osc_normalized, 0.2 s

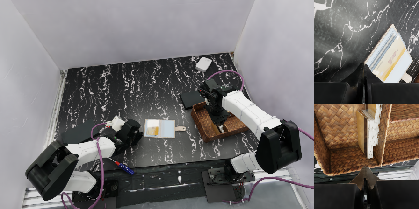R 215 -282 118, 15 -22 -96, 22 -94 25, 0. L 244 93 26, 65 -18 -73, 49 -63 59, 0. Camera -143 26 891, 54 -4 -84, -10 -99 -2

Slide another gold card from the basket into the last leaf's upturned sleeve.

[0.000, 0.000, 0.000, 0.000, 0.000, 0.000, 1.00, 0.001, -0.002, -0.005, 0.002, 0.002, 0.008, 1.00]
